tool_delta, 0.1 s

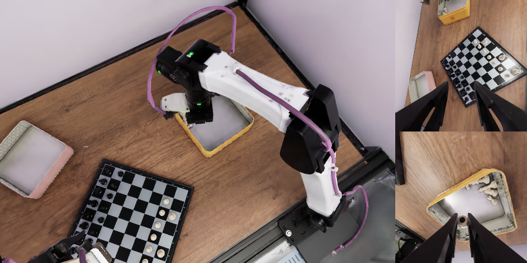R 15 650 280, 5 100 -4, -8 5 100, 17. L -213 555 -40, 23 79 56, 57 36 -74, 43. Camera 750, 1 94 34, 100 -2 0

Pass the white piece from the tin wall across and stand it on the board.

R512457488519498525494 L516496514515489520501
